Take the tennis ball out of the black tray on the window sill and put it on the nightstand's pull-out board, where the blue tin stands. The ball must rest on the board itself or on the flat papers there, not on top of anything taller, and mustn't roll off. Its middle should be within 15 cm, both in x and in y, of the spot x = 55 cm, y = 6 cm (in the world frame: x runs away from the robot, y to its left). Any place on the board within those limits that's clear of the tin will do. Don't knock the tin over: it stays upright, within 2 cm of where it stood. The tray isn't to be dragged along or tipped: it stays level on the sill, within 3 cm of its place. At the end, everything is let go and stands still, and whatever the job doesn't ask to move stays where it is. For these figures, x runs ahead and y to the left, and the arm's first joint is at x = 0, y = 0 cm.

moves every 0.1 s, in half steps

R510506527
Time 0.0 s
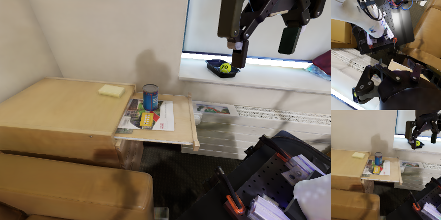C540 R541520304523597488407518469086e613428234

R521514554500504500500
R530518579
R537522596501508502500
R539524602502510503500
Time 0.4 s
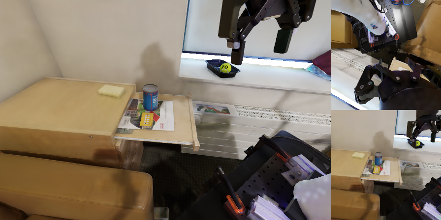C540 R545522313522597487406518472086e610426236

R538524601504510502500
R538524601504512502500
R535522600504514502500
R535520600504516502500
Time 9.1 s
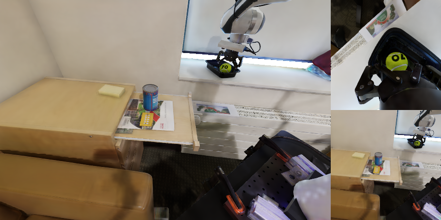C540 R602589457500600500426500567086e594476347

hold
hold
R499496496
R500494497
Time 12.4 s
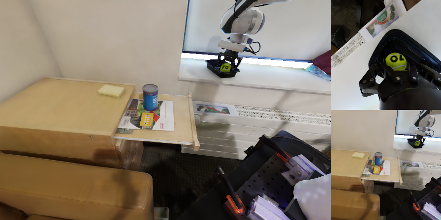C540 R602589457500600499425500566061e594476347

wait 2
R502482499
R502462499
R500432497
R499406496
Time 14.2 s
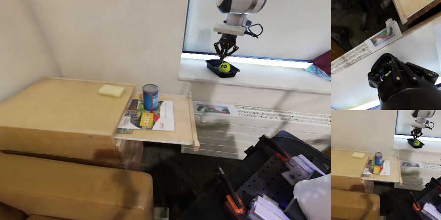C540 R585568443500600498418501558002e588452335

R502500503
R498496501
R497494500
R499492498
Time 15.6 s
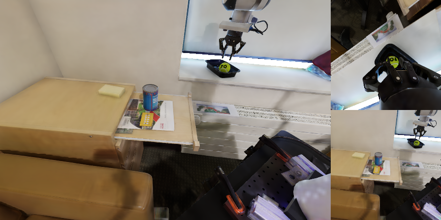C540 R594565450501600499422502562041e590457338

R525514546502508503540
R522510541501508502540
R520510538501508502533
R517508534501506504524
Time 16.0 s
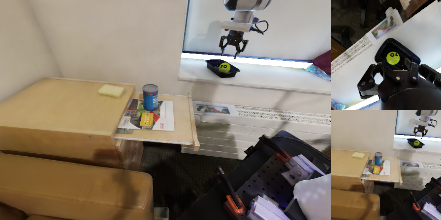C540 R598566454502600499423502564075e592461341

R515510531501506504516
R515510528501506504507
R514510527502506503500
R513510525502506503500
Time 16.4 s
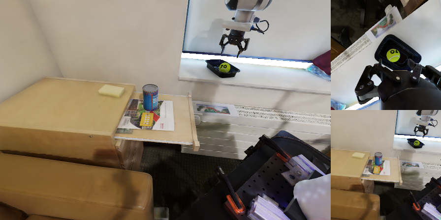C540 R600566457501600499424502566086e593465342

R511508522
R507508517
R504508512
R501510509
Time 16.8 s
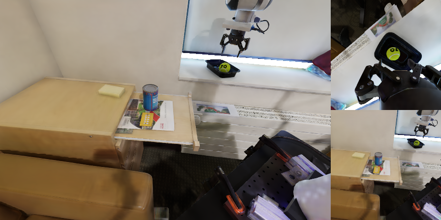C540 R601565459501600499425501566086e593466343

R500510507
R500508507
R502506506
R501502504
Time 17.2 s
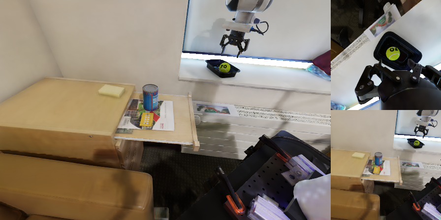C540 R602567459500600500426500567086e594468344

hold
hold
R496498498
hold
R496500498
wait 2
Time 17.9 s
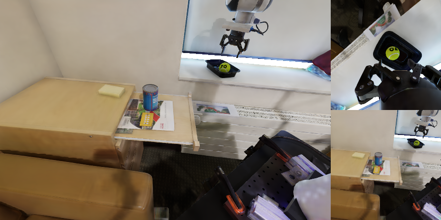C540 R601567460500600500426500567086e594468344

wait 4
R499524496
R497548492
R497572492500498500500
R498582497
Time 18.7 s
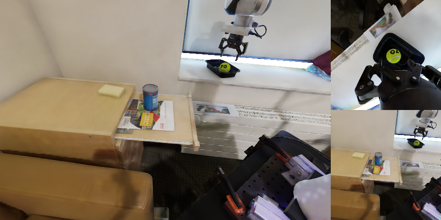C540 R601572458500600497426501567086e594470345

R500566503
R500556507
R503546510506498498500
R501540512506498498500
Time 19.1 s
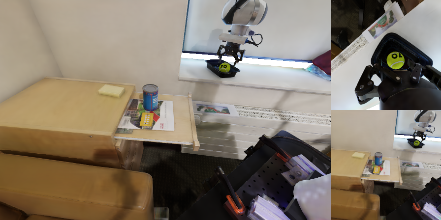C540 R600581457500600497426502567086e593473346

R501536512506498498500
R502530513507498500500
R502526513507498500500
R503524515507498500500
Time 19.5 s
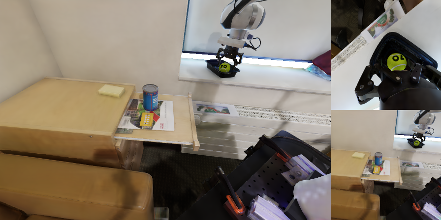C540 R600585457500600497426502567086e593475347

R502522513506498501500
R502524513506498501500
R502522516506498501500
R503518518507498500500
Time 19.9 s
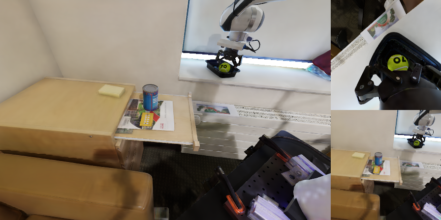C540 R600587456500600496426502567086e594476347

R501512519507498500500
R501508519507498500500
R501506519507498500500
R501504519507498500500
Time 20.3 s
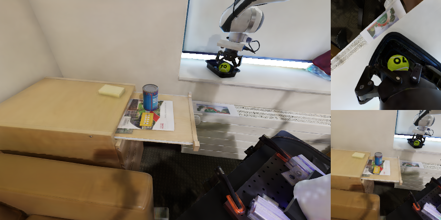C540 R600588456500600497426502567086e594477347

R501504519507498500500
R500506514
R501504509
R501504504
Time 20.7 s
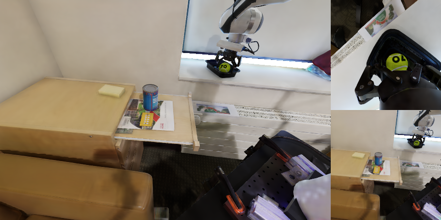C540 R601589458500600499426501567086e594478347

hold
hold
hold
hold
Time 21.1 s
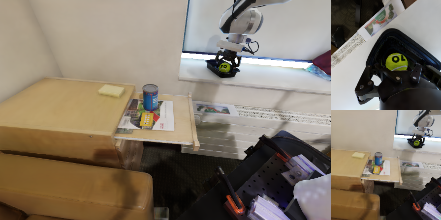C540 R600589459500600500425500566086e594478347

hold
R502498499500498500460
R502498499500500500460
R502498499500500500460
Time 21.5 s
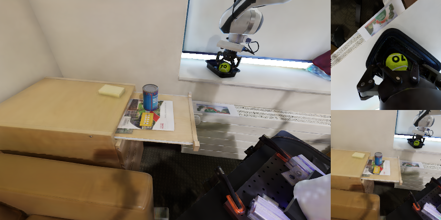C540 R601589459500600500425500566070e594478347

R500498500500500500460
R499500498500500500460
R500500497500500500460
R500500497499500498460
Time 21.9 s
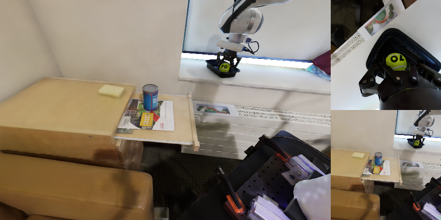C540 R601588459500600500425500566061e594478347

R500500497499500498460
R500500497499500498460
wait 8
R500480497
R500460497
R500432497
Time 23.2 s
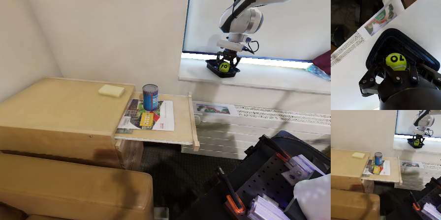C540 R600587459500600500425500566061e593477347

R501406494
R485384472
R468374449
R451400424496498498490
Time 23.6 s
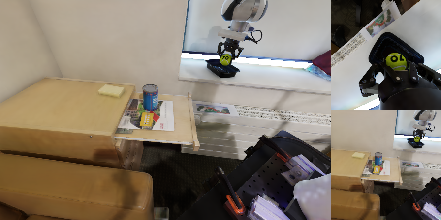C540 R597574459499600501424499565061e592469344

R441428407494498499490
R441452400496498498490
R443474400498490497490
R444486405500484497490
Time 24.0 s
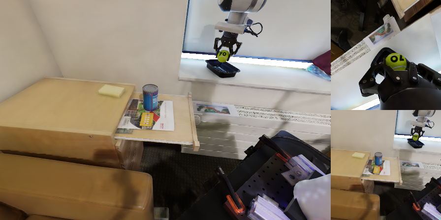C540 R587567448499600498421500562061e588456337

R445490406502478496490
R442494409503472498490
R439494408504468499490
R439496411504466499490
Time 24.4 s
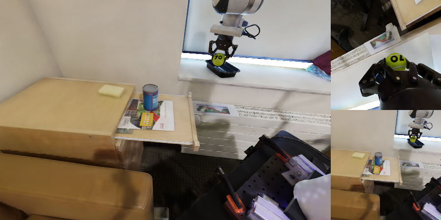C540 R577569437500600498414501551061e585448332

R440496413504464499490
R439496415504464499490
R441494417504464499490
R439494418504462499490
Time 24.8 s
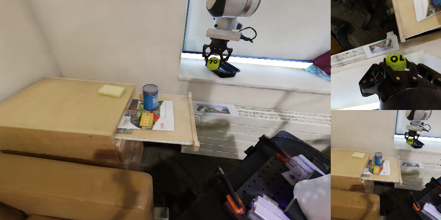C540 R567571425500600497407501536061e582443326

R439494418504462499490
R439494421506462501490
R440496423506464501490
R440496423506464501490
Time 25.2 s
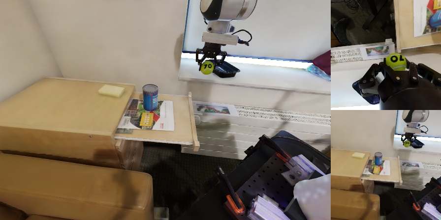C540 R556572414500600497402501519061e580439322

R441494424506464501490
R441494424506464501490
R439494425506462501490
R440494427506462501490
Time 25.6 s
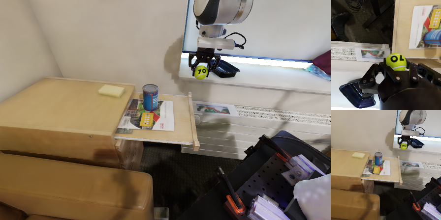C540 R546574403500600497400500502061e578436318

R440494427506462501490
R440496430507464500490
R440496430507464500490
R440496430506464501490
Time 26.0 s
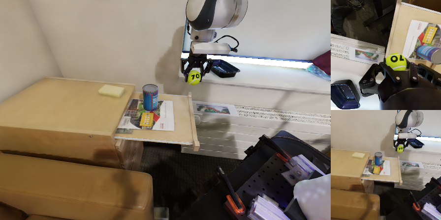C540 R536576392501600497401501485061e576434314

R440498430506464501490
R439498433507464503490
R441502434507468503490
R441504434507472503490
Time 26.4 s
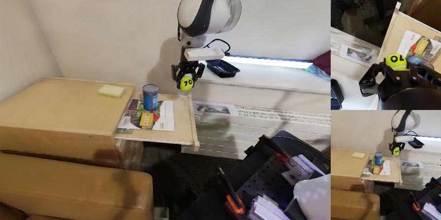C540 R526579382501600497405500469061e573433312

R440508437506476501490
R441514439506484501490
R440522440506490501490
R439530443507496503490
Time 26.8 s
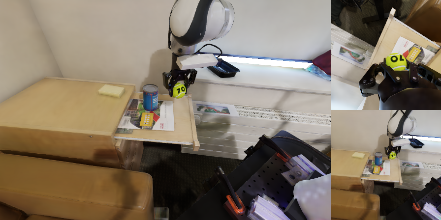C540 R518582371502600497408501460061e569433310

R441546449507498503490
R445560454
R449568460
R463576475
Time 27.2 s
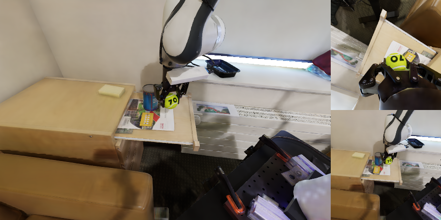C540 R510590362502600498409501459061e564437311

R473576490504504502490
R482570503504504502490
R484560512504504502490
R482548516506504501490
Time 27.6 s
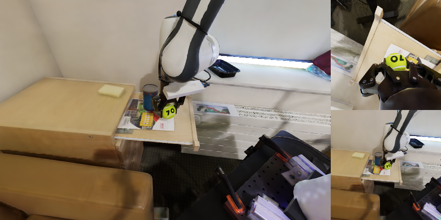C540 R509600359502600497409500459061e559442315

R483532517507502503490
R483524517507502503490
R484520516505502504490
R487520517504502502490
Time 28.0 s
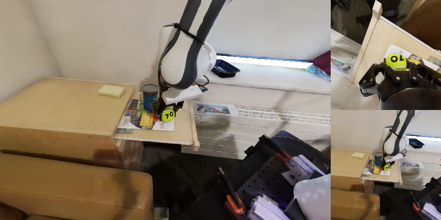C540 R509604359502600498409501459061e557445317

R487520517504502502490
R487518517505502504490
R487518517507502503490
R487518517507502503490
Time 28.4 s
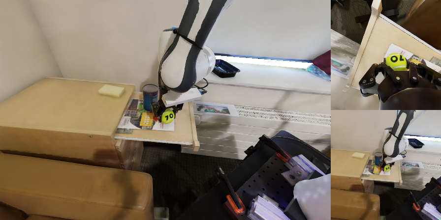C540 R509607359502600498409500459061e556447318

R486512515506502501490
R486508515
R486504515
R488504514
R488504514
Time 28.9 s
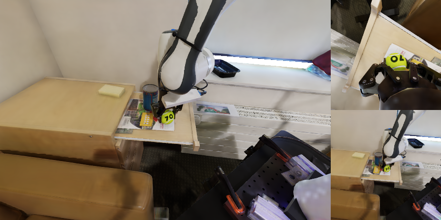C540 R508608360502600498409501459061e555448319

R488504514
R489504513
R491504509
R495504503
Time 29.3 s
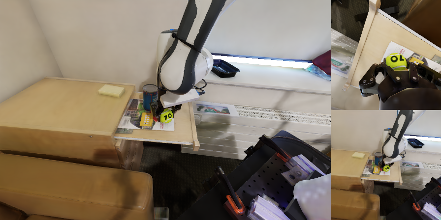C540 R507608361501600500408501460061e555448319

R498504501
hold
hold
R500502500498500501525
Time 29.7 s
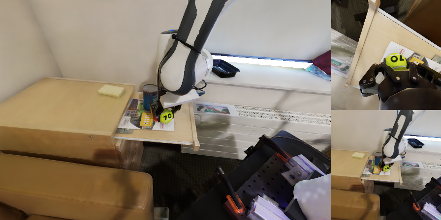C540 R507608361501600500408501460061e554449319

R500502500498500501525
R500500500498500501525
R502500499500500500519
R502496499500500500511
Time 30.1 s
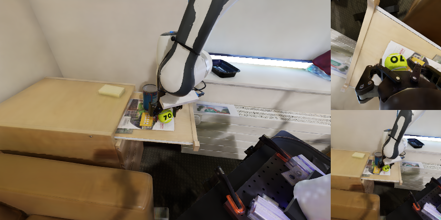C540 R507609361501600500408501460085e554450319

R503492498
R503492498
R503492498
R503492498
R503492498
R503492498
R503492498
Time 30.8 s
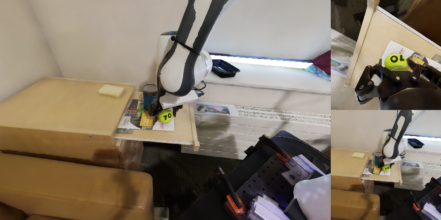C540 R506609362501600500408501460086e554450319

R505494497
R505496497
R507498495
R505474497
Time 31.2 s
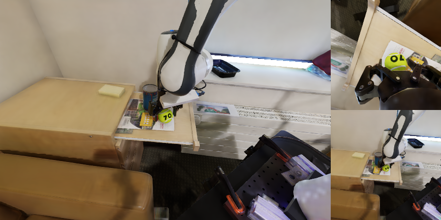C540 R507608361501600500408501460086e555448319

R503450498
R502408499
R502374496
R503354490
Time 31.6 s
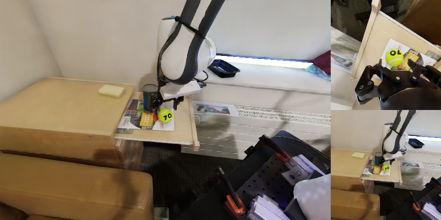C540 R506597363500600502408501461086e559442314

R505348487
R506390484
R507436483
R504476482493498500500
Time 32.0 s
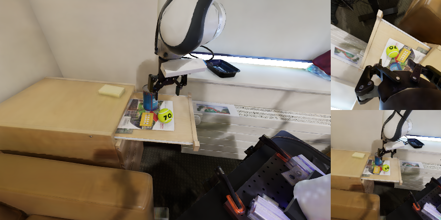C540 R507580363501600503408502461086e566432306

R501500484493498500500
R496508488493498500500
R494506492494498502500
R492504496
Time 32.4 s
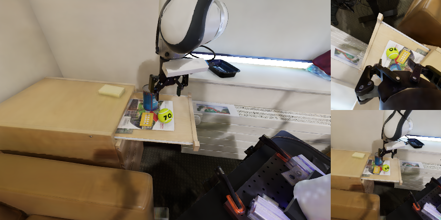C540 R508580361501600501408501461086e567432305

R493504497
R496504501
R495504503
R495504503
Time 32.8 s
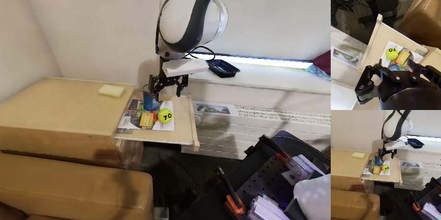C540 R508581361500600500408500460086e567432305

R496502505
R496502505
R496500505
hold
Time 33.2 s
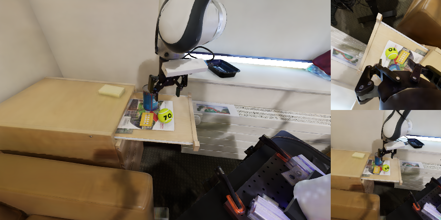C540 R507581361500600500408500460086e566432306

hold
hold
hold
hold
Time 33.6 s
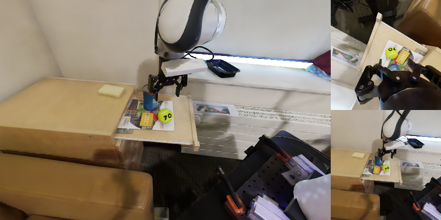C540 R507581361500600500408500460086e566432306

hold
hold
hold
hold
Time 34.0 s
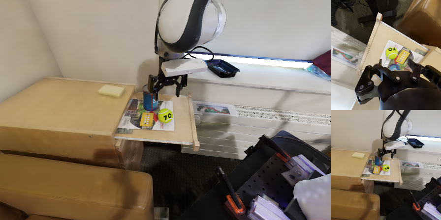C540 R507581361500600500408500460086e566432306

hold
hold
hold
hold
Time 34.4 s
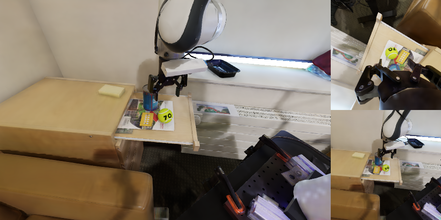C540 R507581361500600500408500460086e566432306

done
